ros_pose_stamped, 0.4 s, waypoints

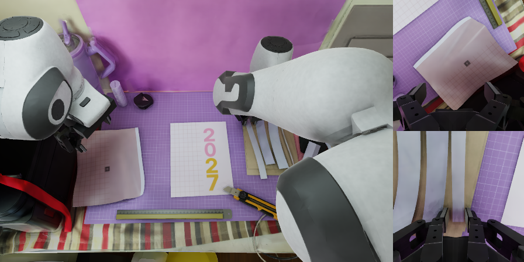R 594 -169 23, 0 -1 -100, -22 98 -1, 26. L 449 261 176, 0 0 -100, -87 50 0, 85. Camera 154 2 757, 47 0 -88, 2 -100 1
right_pose: {position: {x: 0.5944, y: -0.1686, z: 0.0230}, orientation: {x: 0.108, y: -0.994, z: 0.003, w: 0.001}}
right_gripper: {position: 0.0262}
left_pose: {position: {x: 0.4489, y: 0.2606, z: 0.1761}, orientation: {x: 0.501, y: -0.865, z: -0.002, w: 0.001}}
left_gripper: {position: 0.0849}

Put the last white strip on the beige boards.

right_pose: {position: {x: 0.5949, y: -0.1665, z: 0.0240}, orientation: {x: 0.107, y: -0.994, z: -0.001, w: -0.001}}
right_gripper: {position: 0.0002}
left_pose: {position: {x: 0.4490, y: 0.2605, z: 0.1761}, orientation: {x: 0.501, y: -0.865, z: -0.002, w: 0.002}}
